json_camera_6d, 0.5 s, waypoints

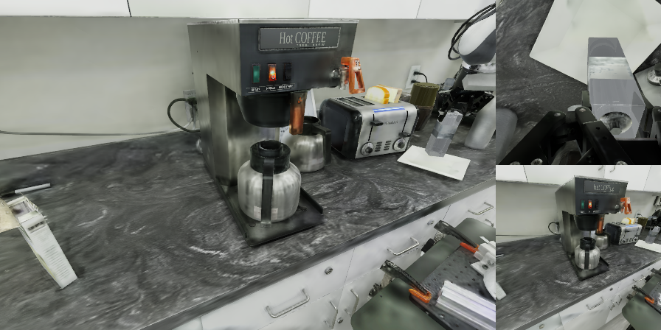R 660 -152 778, 9 72 69, -96 -11 24, 47. Camera 424, -2 -87 -48
{"arm": {"position": [0.660, -0.152, 0.778], "rotation": [-0.250, 0.689, -0.680, -0.964, -0.112, 0.240], "gripper": 0.047}}

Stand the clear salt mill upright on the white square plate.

{"arm": {"position": [0.657, -0.148, 0.775], "rotation": [-0.253, 0.680, -0.688, -0.964, -0.116, 0.239], "gripper": 0.007}}
